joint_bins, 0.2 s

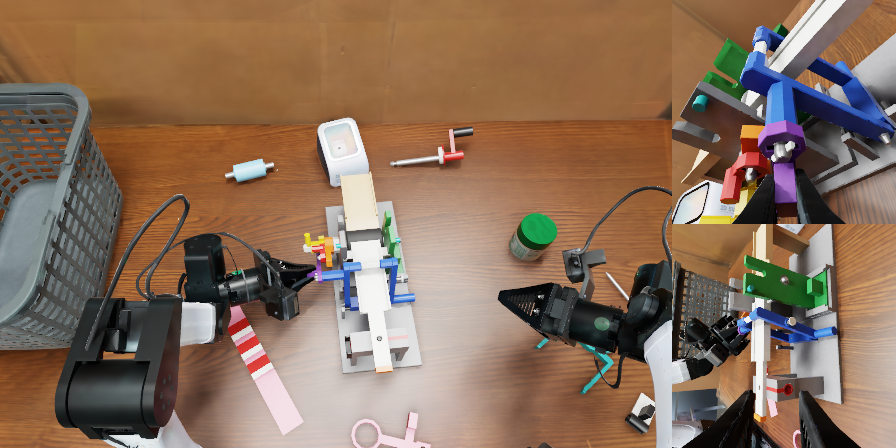R joints -30 73 49 -65 -63 -16, 249 -220 200, 47 75 -46, 3 -54 -84, 27. L joints 0 107 35 39 68 79, 340 86 108, 30 -93 -20, -68 -6 -73, 11. Camera 20 36 866, 48 0 -88, -2 -100 -1

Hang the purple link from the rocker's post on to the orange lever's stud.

128 128 128 128 128 128 70 129 127 128 128 127 135 0
